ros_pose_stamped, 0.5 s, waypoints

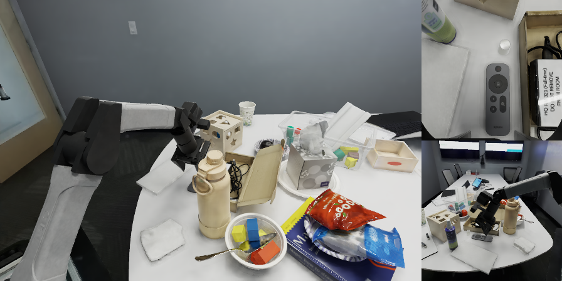R 488 156 79, 39 16 -90, 38 -92 0, 59. Camera 123 -333 569, 59 62 -52, 70 -71 -4
pose: {position: {x: 0.4883, y: 0.1560, z: 0.0790}, orientation: {x: -0.957, y: -0.189, z: -0.214, w: 0.043}}
gripper: {position: 0.0593}

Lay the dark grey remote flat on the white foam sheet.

pose: {position: {x: 0.5174, y: 0.1566, z: 0.0132}, orientation: {x: -0.965, y: -0.179, z: -0.190, w: 0.036}}
gripper: {position: 0.0605}
